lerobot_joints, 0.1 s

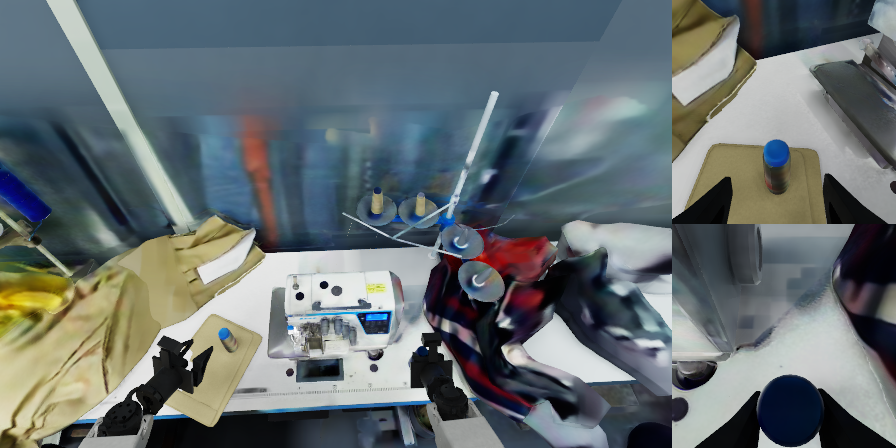R joints 17 -3 7 86 -4 -20 -5, 474 -171 100, 75 4 -66, 5 -100 0, 34. L joints -23 24 8 -88 16 0 27, 462 388 193, 85 -32 -41, -36 -93 0, 55. Torso joints -65. Base. Camera 157 60 1001, 66 0 -75, 0 -100 0
{"right_j1.pos": 17.0, "right_j2.pos": -2.7, "right_j3.pos": 7.2, "right_j4.pos": 86.3, "right_j5.pos": -3.5, "right_j6.pos": -20.4, "right_j7.pos": -4.7, "right_grip.pos": 38, "left_j1.pos": -23.4, "left_j2.pos": 24.3, "left_j3.pos": 7.8, "left_j4.pos": -88.1, "left_j5.pos": 15.7, "left_j6.pos": 0.0, "left_j7.pos": 27.1, "left_grip.pos": 61, "t1.pos": -65.0, "forward.pos": 0.0, "left.pos": 0.0, "turn_left.pos": 0.0}

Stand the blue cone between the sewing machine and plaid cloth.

{"right_j1.pos": 16.5, "right_j2.pos": -2.8, "right_j3.pos": 7.5, "right_j4.pos": 84.9, "right_j5.pos": -4.0, "right_j6.pos": -19.3, "right_j7.pos": -5.4, "right_grip.pos": 23, "left_j1.pos": -23.4, "left_j2.pos": 24.3, "left_j3.pos": 7.8, "left_j4.pos": -88.1, "left_j5.pos": 15.7, "left_j6.pos": 0.0, "left_j7.pos": 27.1, "left_grip.pos": 63, "t1.pos": -65.0, "forward.pos": 0.0, "left.pos": 0.0, "turn_left.pos": 0.0}
